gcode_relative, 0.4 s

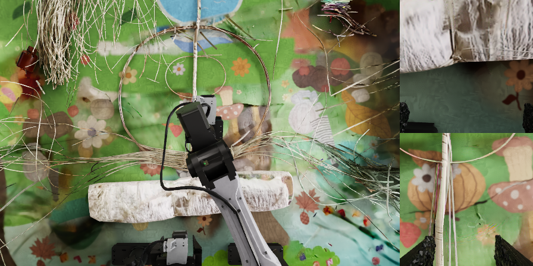R 480 -18 119, 38 0 -92, 1 -100 0, 51. L 109 60 118, 32 4 -95, 0 -100 -5, 94. Camera 447 -6 722, -1 0 -100, 0 -100 0

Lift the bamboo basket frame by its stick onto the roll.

T1 G91 G1 X19.2 Y21.1 Z-18.8 A0.0 B0.1 C-0.2 S49.9
T2 G91 G1 X-12.1 Y-17.2 Z-17.3 A0.0 B0.6 C0.8 S94.0
